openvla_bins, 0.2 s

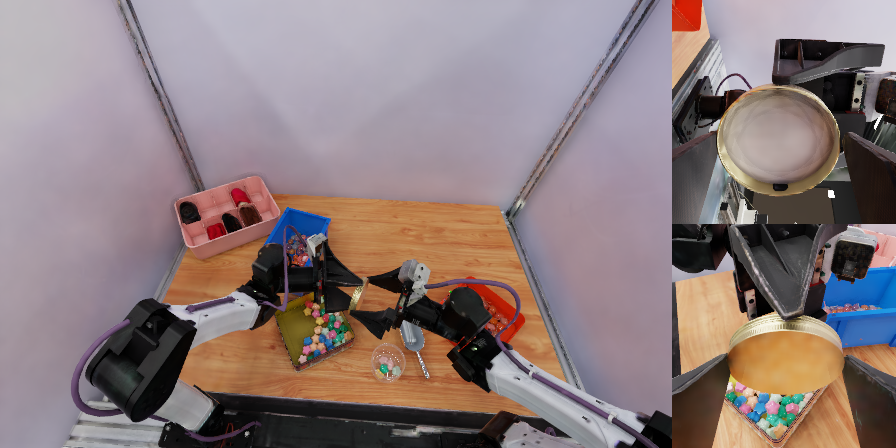R 60 153 663, -90 -35 26, 43 -67 60, 85. L 41 146 678, 100 -3 7, 3 -68 -73, 91. Camera 849, 2 -66 -75

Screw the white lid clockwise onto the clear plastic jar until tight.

133 138 136 114 145 119 169 102 129 142 137 114 129 255
